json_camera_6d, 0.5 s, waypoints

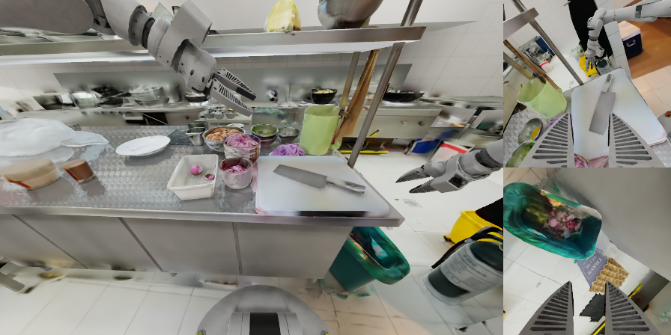R 667 78 625, 2 41 91, -64 -69 33, 50. L -8 -179 404, 82 39 42, -15 85 -50, 60. Base. Camera 1209, -2 -84 -54
{"right": {"position": [0.667, 0.078, 0.625], "rotation": [-0.764, 0.595, -0.249, -0.645, -0.690, 0.329], "gripper": 0.050}, "left": {"position": [-0.008, -0.179, 0.404], "rotation": [0.555, -0.345, -0.757, -0.153, 0.852, -0.501], "gripper": 0.060}, "base": [0.000, 0.000, 0.000]}

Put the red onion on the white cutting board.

{"right": {"position": [0.513, -0.026, 0.554], "rotation": [-0.369, 0.835, -0.409, -0.925, -0.375, 0.069], "gripper": 0.052}, "left": {"position": [-0.007, -0.179, 0.404], "rotation": [0.555, -0.345, -0.757, -0.153, 0.852, -0.501], "gripper": 0.061}, "base": [0.000, 0.000, 0.000]}
